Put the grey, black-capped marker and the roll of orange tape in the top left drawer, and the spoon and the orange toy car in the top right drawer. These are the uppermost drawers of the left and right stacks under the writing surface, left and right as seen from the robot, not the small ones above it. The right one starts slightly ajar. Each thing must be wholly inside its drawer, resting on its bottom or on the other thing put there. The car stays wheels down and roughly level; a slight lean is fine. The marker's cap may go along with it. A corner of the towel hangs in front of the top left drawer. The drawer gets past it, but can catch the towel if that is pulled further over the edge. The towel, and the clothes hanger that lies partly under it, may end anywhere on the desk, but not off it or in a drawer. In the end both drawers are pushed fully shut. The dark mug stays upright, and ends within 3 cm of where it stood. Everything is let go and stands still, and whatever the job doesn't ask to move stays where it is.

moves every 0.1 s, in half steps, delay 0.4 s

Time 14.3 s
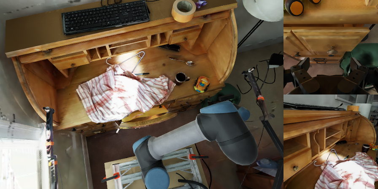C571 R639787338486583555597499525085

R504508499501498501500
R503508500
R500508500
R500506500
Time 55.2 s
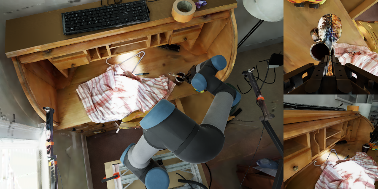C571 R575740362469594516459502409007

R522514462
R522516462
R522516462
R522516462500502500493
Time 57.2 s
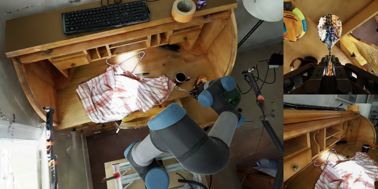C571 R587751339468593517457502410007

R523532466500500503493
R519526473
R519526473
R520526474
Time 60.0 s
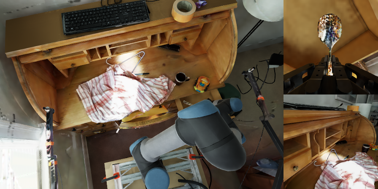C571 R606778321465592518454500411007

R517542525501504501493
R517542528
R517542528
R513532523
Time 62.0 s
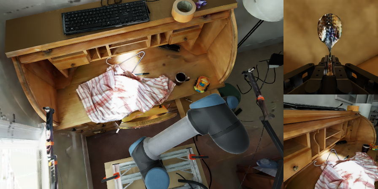C571 R614799333465591521449500414007

R503522516
R503522516
R502522514
R504520513
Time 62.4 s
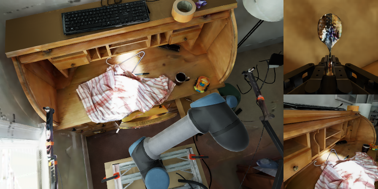C571 R616802335465591521449500414007

R502518511
R502518511
R502516511
R501514510
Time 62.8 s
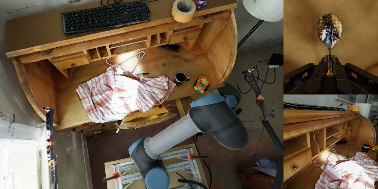C571 R616804336465591521449500414007

R501512510
R500512508
R501512507
R501512507
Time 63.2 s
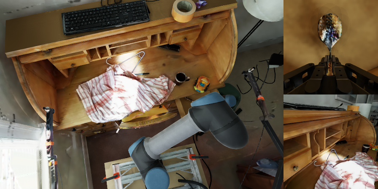C571 R616806337465591521449500414007

R501512507
R500510508
R500510508
R500510508
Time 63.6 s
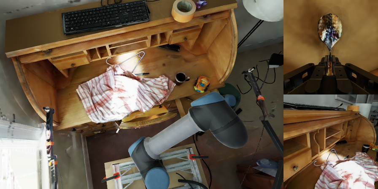C571 R617807338465591521449500414007

R501510507
R501510507
R501510507
R500510508
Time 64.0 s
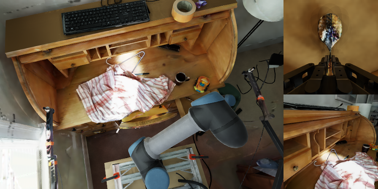C571 R617808339465591521449500414007

R500508506
R500508506
R498506504500502500515
R498506504500502500515
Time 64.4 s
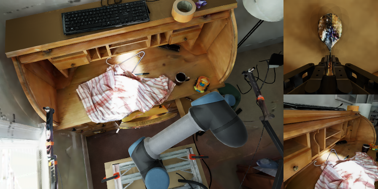C571 R617809339465591521449500414007

R498504504500502500515
R500502503500500500515
R499502501500500500514
hold
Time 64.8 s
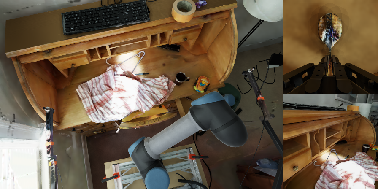C571 R617809339465591521449500414007

hold
hold
hold
hold
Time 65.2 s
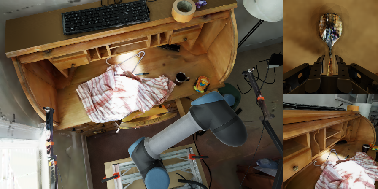C571 R617810340465591521449500414022

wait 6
R504486499
R506474498
R507464496
R510454496
R510458496
R508456491
R505456488500498497500
R502454482
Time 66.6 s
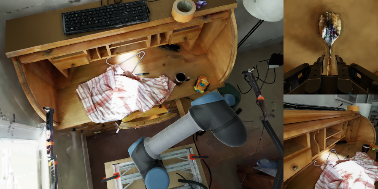C571 R617808340465591521449500414023

R501452480502496496500
R500452479502494496500
R498450477502494496500
R498450477502494496500
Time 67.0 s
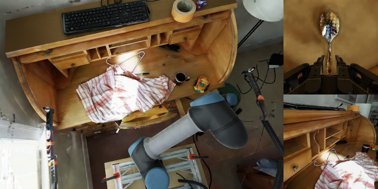C571 R617803339465591521449500414023

R498454480
R497456479502494496507
R494458476500492494507
R493458474500492494507
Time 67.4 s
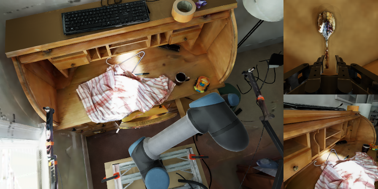C571 R617798336466592520451501413023

R492458473502490493507
R489456472502490493500
R489456472502490493500
R489456472502490493500
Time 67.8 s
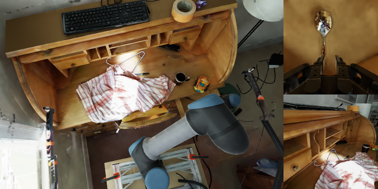C571 R616793334466592520454502411024

R491466478500492494500
R491464481500490494507
R491464481502486493507
R488460481502484493507
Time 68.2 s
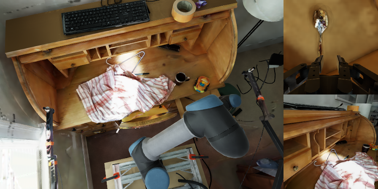C571 R615789331468593519457503410029

R487456479500482492507
R486456481500480492500
R488462484500484492500
R487462488500480492507
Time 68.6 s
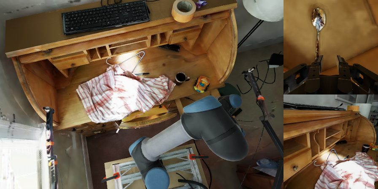C571 R613785328469593518462505408031

R485460492500476492507
R483458493499472490507
R482456495501470489507
R480454496501468489511
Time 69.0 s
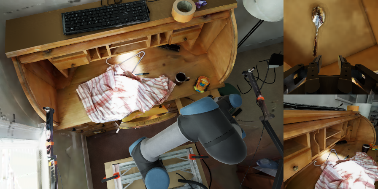C571 R612781326471594516468506405036

R480454496501468489507
R480452496501466489507
R480454496501468489507
R480454496501466489518
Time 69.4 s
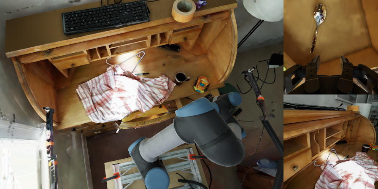C571 R610776324473595513480507402043

R479454497499466487514
R479454497499466487514
R480456499499468490514
R483456502501466489515
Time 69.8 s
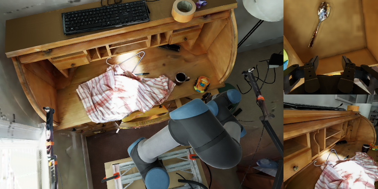C571 R607771324476597509493508401050

R483454505501464489507
R484452509499462487507
R487460509501468489507
R489460512501466489511
